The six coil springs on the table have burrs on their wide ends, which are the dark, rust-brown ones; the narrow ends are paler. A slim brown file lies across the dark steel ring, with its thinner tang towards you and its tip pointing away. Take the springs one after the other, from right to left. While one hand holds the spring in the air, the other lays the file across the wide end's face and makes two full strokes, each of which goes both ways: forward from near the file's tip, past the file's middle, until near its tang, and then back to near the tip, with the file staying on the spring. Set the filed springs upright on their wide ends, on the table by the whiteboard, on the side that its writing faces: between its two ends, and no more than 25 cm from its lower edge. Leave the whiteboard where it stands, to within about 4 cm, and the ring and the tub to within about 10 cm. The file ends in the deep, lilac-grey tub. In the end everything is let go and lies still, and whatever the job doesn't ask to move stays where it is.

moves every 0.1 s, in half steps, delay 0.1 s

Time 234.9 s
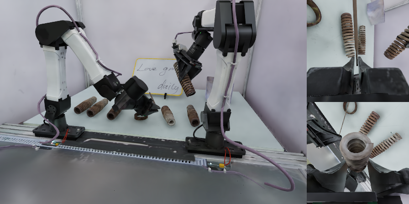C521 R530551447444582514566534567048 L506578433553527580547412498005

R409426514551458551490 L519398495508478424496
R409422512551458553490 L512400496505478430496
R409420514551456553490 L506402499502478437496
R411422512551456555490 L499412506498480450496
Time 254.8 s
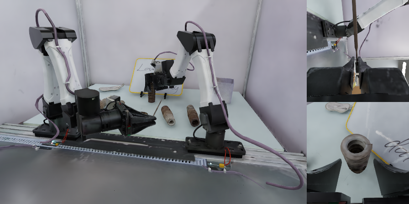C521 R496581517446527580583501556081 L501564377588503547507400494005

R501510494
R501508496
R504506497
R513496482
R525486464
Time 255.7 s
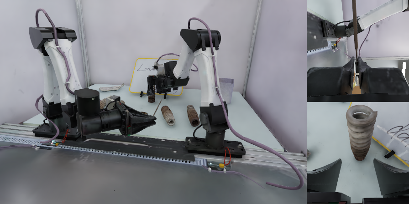C521 R502580506447530579583502555081 L501564377588503547507400494005

R555448437491502497500
R556472430481502493500
R557490428468506491500
R559504426457510486500
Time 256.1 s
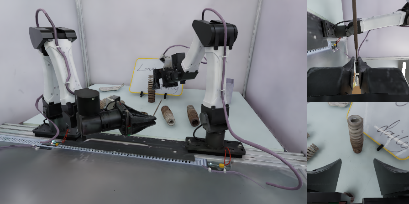C521 R511571497450533580585504552081 L501564377588503547507400494005

R557518428449512486500
R558528430443514485500
R557526440443516485500
R555512449445518484500
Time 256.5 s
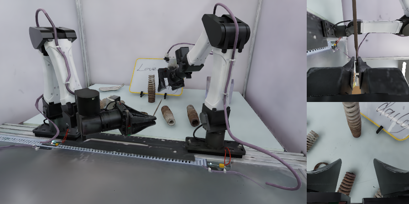C521 R518575487456555571588510547081 L501564377588503547507400494004

R551504451447518486500
R551502449447520486500
R552502447447520486500
R552508445445520484500
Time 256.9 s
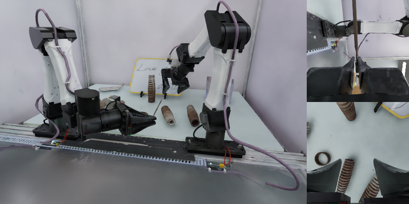C521 R524576481465572560592514537081 L501564377588503547507400494004

R552514443443520483500
R551518441443520483500
R551518439441520483500
R551512437443520483500
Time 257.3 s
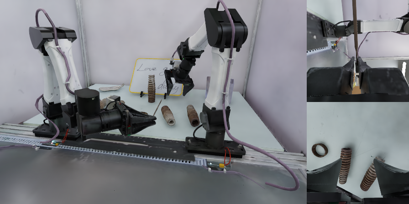C521 R530578475475587543595515526081 L501564377588503547507400494004

R551508441443520483500
R551506437443520483500
R551504437443520483500
R551502435443520483500
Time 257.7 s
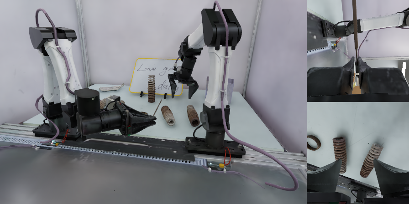C521 R536580469484596522598513515081 L501564377588503547507400494004

R549498436443520483500
R547496436445520482500
R536492446455514487500
R533490450460512488500
